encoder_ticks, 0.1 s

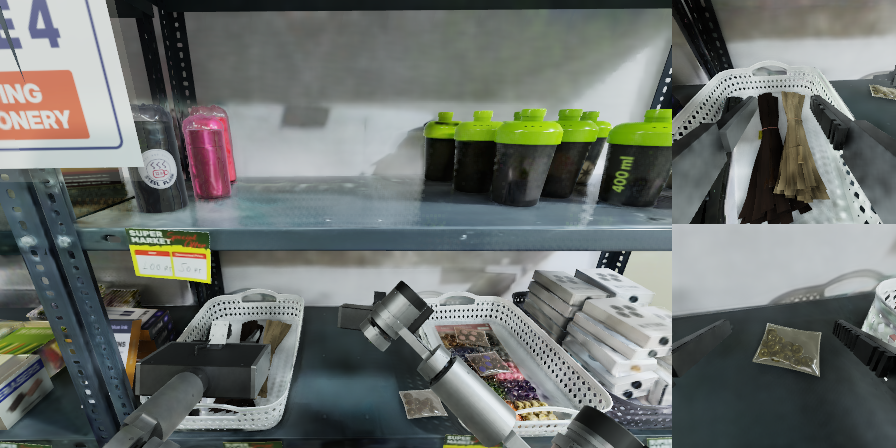R joints 163 -103 -132 -57 -8 82 50, 756 -108 56, 85 -17 -50, -19 -98 0, 91. L joints -101 -109 154 -129 56 98 -27, 582 183 133, 93 -3 -36, -3 -100 0, 47. Torso joints 521. Base. Camera 129 0 516, 94 0 -33, 0 -100 -1
3905,872,546,1400,1961,2985,2622,91,895,811,3796,580,2684,3158,1742,47,521,0,0,2048

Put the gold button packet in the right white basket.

3901,874,544,1403,1961,2974,2624,92,895,811,3796,580,2684,3158,1742,48,521,0,0,2048
